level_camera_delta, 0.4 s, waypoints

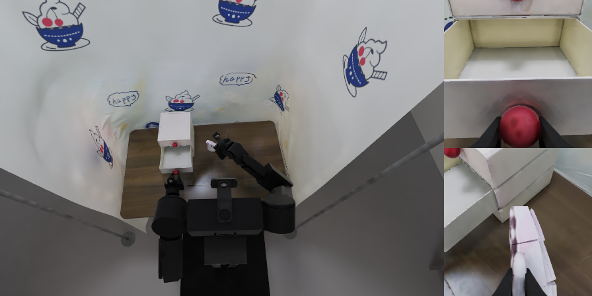R -38 1132 600, -58 67 47, 64 2 77, 9. L -268 1269 504, -3 20 98, 100 1 3, 28. Camera 1384, 0 88 47, 100 0 0

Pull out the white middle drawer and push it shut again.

R453462504504478500492 L499501495500500500472
